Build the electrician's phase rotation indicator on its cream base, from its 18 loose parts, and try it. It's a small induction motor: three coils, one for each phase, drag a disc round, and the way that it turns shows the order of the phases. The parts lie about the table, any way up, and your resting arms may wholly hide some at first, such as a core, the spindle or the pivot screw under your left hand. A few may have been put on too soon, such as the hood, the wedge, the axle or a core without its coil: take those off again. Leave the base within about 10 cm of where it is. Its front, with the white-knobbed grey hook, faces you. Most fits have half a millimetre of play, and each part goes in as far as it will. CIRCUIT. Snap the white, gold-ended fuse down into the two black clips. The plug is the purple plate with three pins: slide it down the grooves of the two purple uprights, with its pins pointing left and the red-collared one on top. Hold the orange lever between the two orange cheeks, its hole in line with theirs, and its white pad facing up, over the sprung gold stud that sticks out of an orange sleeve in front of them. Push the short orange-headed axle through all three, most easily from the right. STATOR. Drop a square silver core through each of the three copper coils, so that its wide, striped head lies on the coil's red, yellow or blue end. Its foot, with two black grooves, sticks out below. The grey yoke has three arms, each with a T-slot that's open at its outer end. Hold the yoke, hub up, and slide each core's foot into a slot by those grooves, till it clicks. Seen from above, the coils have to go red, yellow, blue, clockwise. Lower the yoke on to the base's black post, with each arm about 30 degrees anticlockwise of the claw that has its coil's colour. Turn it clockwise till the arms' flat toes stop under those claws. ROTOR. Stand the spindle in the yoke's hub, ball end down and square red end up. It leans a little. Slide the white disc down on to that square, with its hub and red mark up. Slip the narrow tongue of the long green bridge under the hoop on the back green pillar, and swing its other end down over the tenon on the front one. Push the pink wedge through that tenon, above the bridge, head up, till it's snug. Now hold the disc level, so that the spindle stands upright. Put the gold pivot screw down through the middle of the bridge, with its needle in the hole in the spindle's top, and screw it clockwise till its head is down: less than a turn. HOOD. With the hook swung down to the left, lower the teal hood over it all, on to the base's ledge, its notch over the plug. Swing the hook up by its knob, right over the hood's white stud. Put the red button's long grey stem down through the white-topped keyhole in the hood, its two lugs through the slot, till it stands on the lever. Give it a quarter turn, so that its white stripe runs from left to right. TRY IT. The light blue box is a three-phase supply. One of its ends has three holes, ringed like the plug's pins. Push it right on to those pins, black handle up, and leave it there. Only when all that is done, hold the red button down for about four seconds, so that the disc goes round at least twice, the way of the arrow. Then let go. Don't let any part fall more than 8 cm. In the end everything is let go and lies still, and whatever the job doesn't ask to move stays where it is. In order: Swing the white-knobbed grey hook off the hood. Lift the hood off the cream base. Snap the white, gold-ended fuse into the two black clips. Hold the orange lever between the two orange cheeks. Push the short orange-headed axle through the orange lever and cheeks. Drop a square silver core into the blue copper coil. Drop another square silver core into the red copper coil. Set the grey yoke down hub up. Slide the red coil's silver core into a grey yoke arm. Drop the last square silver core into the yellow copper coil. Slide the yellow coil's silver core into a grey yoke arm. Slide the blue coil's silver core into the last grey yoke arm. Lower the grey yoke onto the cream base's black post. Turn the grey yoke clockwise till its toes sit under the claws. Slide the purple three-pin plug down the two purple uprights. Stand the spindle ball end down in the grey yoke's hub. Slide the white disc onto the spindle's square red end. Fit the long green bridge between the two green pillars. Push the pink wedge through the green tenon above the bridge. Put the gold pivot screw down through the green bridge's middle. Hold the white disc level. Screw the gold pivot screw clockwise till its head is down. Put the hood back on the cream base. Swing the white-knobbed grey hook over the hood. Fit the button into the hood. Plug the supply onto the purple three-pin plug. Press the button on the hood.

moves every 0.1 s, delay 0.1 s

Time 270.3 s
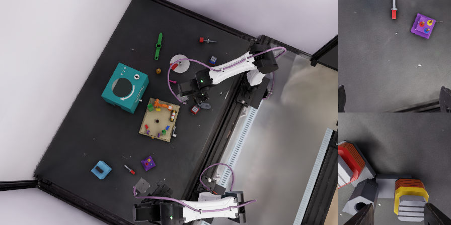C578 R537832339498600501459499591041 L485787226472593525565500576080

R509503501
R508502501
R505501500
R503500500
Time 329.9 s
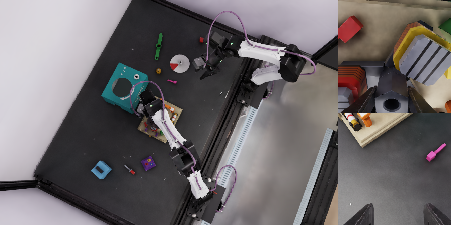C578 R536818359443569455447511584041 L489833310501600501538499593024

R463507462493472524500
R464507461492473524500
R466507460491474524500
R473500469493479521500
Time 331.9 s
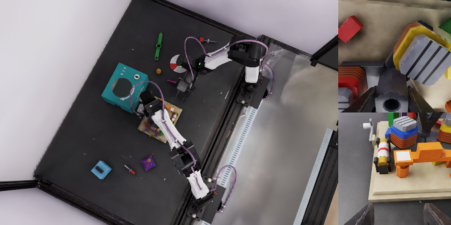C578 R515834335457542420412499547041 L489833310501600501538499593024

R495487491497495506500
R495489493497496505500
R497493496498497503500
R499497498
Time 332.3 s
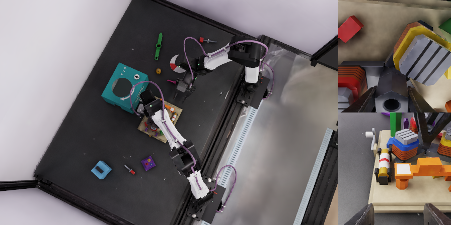C578 R514831333458538418410496544041 L489833310501600501538499593024

hold
hold
R502502500
R502502501
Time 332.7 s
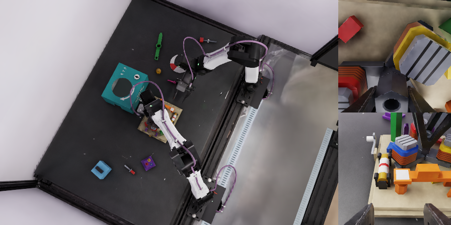C578 R513830333458537417410496543041 L489833310501600501538499593024

R502502501
R502502500
hold
hold
hold
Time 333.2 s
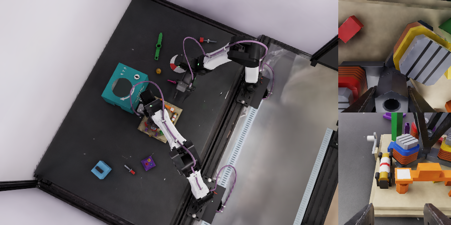C578 R513831333459537417410497543041 L489833310501600501538499593024

L500500500500498500490
L499500499500496500490
L499500499500493500490
L499500499500491500490
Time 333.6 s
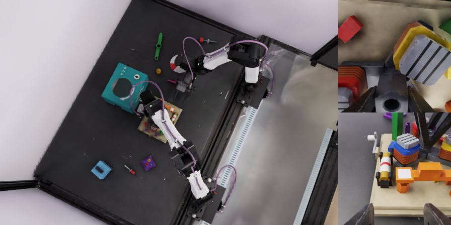C578 R514831333459537417410497543041 L489833310501600501537499593024

L499500500500491500490
L499500499500491500490
L500500500500493500490
L500500499500495500490
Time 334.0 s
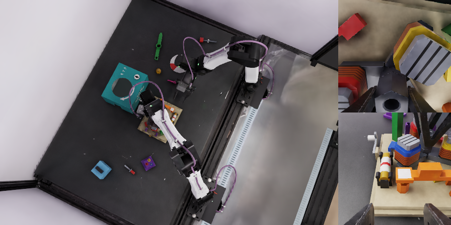C578 R514831333459537417410497543041 L489833310501600501531499595024

L500500499500496500490
L500500499
hold
L500500500500499500514
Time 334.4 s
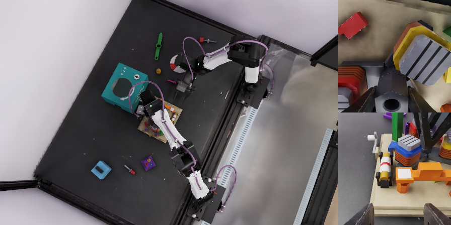C578 R514831333459537417410497543041 L489833310501600501529499596024

L499501500500501500508
L499495500500501500507
L501488498
L501481496
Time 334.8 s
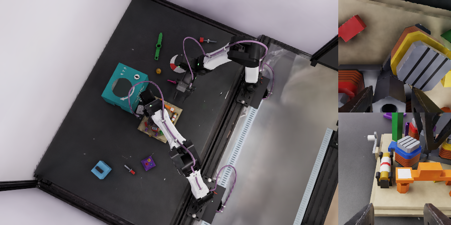C578 R514831333459537417410497543041 L488834311500600503527497596032

L502477495
L503481495
L503485494
L503489494
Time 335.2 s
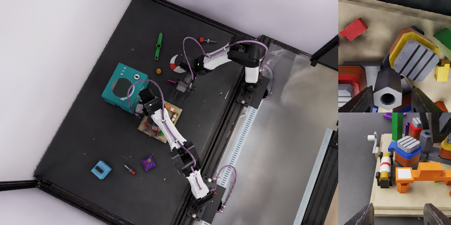C578 R514831333459537417410497543041 L488830311499600502527498596032

L503491494
L503491495
L503491495
L503491495
L502492495
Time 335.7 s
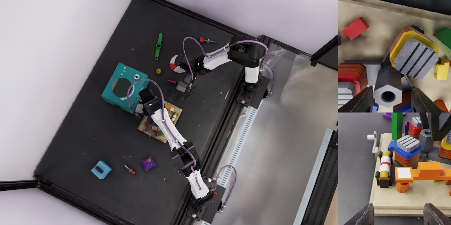C578 R513831333459537417410497543041 L488830311500600502527498596032

L502493496
L501493498
L500493499
L499493500
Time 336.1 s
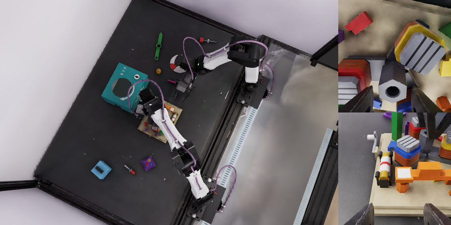C578 R513831333459537417410497543041 L489830309501600500528500596032

L499494501
L499496501
hold
hold
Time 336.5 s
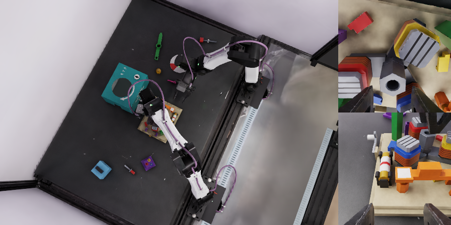C578 R513831333459537417410497543041 L489828310500600502529498596032

L499502501
L499502501
hold
L500502500
L500502500
L500502500
L500502500
L500502500
L500502500
L501502501500503500540
L502502501500507500540
L503502501500511500534
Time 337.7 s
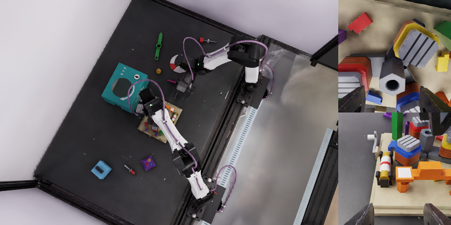C578 R514831333459537417410497543041 L489827310500600502529498596057

L504502501500514500509
L505502501499515500505
L506502501499516500500
L506502501499517500500
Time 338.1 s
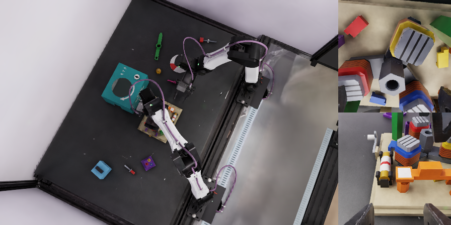C578 R514831333459537417410497543041 L489827310500600502541498591078

L505502501499517500500
L506502502499517500500
L507502502499518500500
L508502502499518500500
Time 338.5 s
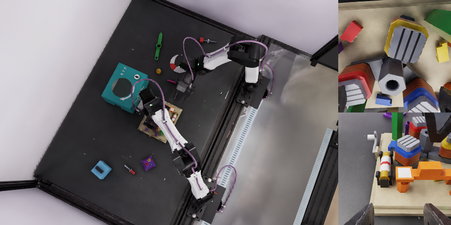C578 R514831333459537417410497543041 L489827310500600502553498585078

L508502502499518500500
L508502502499518500500
L508502501499518500500
L508502501499518500500
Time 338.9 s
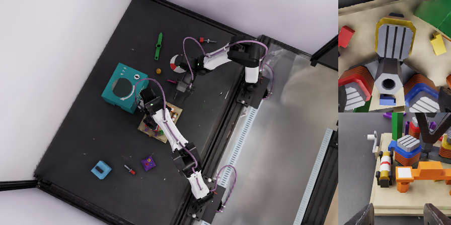C578 R514831333459537417410497543041 L489827310500600502565499576078

L508502501499518500500
L508502501499518500500
L509502501499518500500
L509502501499518500500
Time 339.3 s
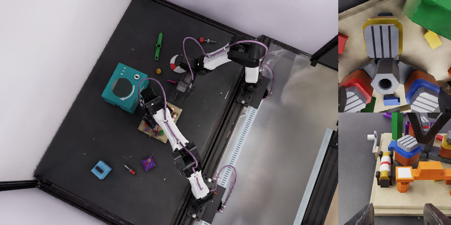C578 R514831333459537417410497543041 L490827311500600502575499567078

L509502500499518500500
L509502500499518500500
L508502500499518500500
L508502499499518500500
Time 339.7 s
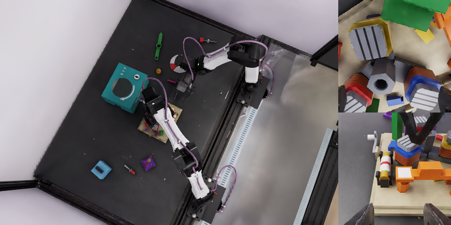C578 R514831333459537417410497543041 L491827311500600502585499553078

L509502499499518500500
L509502499499518500500
L509502499499518500500
L509502499499518500500
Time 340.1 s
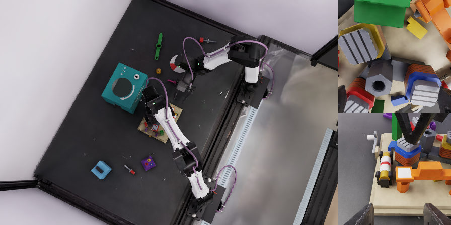C578 R514831333459537417410497543041 L491827312500600502591499542078

L509502498498517500500
L509505498498514500500
L509507498498511500500
L507507498499507500500
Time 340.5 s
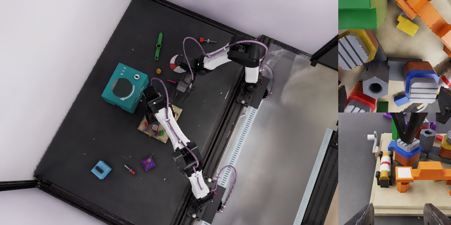C578 R514831333459537417410497543041 L492827312500600502596499528078

L507507497498505500500
L506506497499503500500
L505504498
L505504498
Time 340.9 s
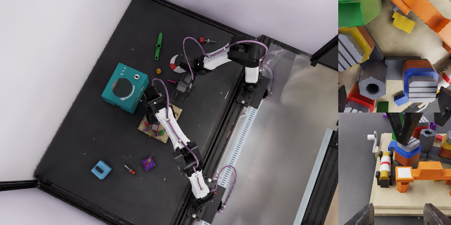C578 R514831333459537417410497543041 L493828311501600501597499526078

L505503499
L504501500
L503499501
L502498501
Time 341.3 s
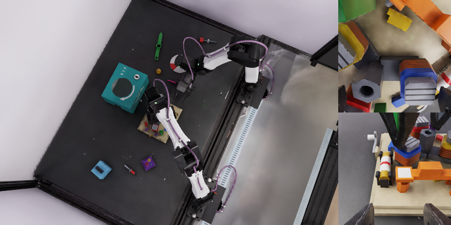C578 R514831333459537417410497543041 L494830311501600500597499524078

L500498500
hold
hold
hold
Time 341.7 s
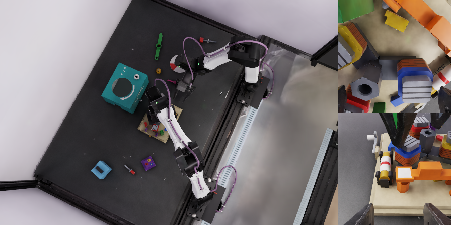C578 R514831333459537417410497543041 L494829311501600501597499524078

hold
L500505499
L500509499
L500512499499500501500
L499512500
L499510502
L499510502
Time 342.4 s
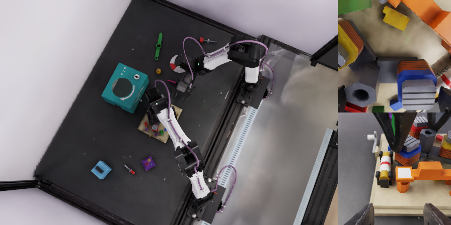C578 R514831333459537417410497543041 L494832311501600500597499524078

L499511502
L499512501
L499512501
L499511500
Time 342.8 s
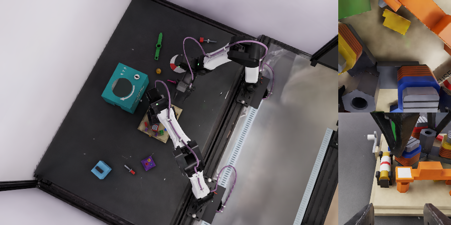C578 R514831333459537417410497543041 L494833311500600501597500524078

L499509500
L499508500
L499507500
L500507500
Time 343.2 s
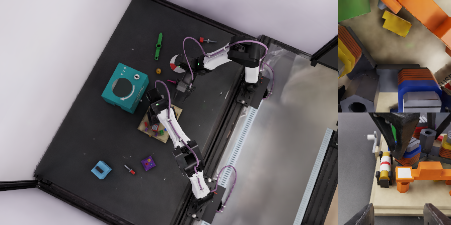C578 R514831333459537417410497543041 L494834311500600502597500524078

L500507499
L500507499
L500507499
L501507499
L501506499
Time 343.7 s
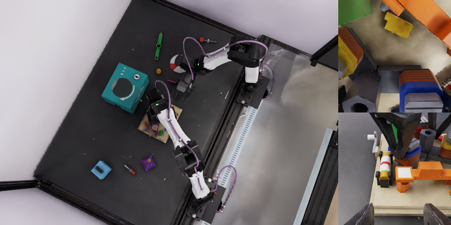C578 R514831333459537417410497543041 L494834311499600501597501524078

L501506499
L501506499
L500503499
hold
hold
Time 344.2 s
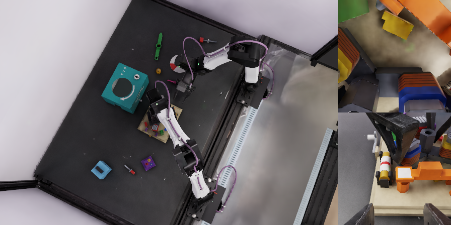C578 R514831333459537417410497543041 L494836311500600500597500524078

L499499499500499500460
L498499499500499500460
L499499499500499500460
L499499499500499499460
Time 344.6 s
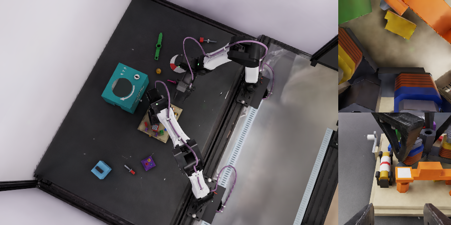C578 R514831333459537417410497543041 L494836311499600500597501524068

L499499499500499499460
hold
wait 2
L499499500500500500514
L499498499500500500510
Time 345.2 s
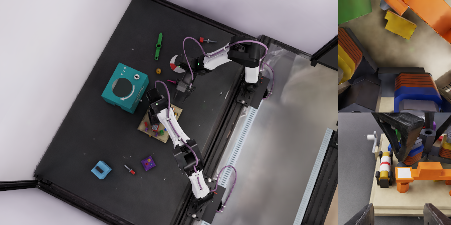C578 R514831333459537417410497543041 L494836311499600500597501524068

L499494499500500500509
L499490499
L499485501
L499479501
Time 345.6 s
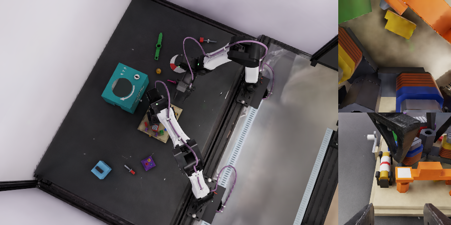C578 R514831333459537417410497543041 L494836311500600499597501524077

L498474502
L499473502502499500500
L500478500
L500483500
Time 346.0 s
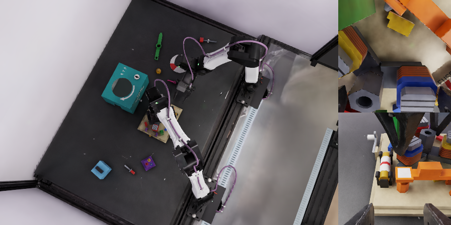C578 R514831333459537417410497543041 L493832311499600499597501524077

L500485500
L499485502
L499485503
L498485503
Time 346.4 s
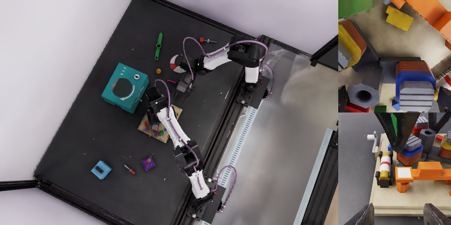C578 R514831333459537417410497543041 L494831311500600498597500524077

L499487503
L499490501
L500492500
L500492501
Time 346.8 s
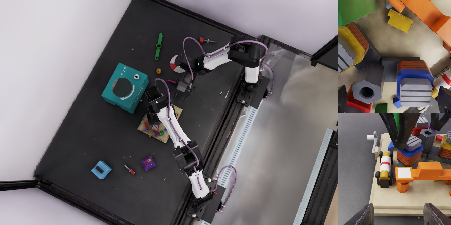C578 R514831333459537417410497543040 L494830311500600499597501524077

L499492501
L499494501
L499497501
hold
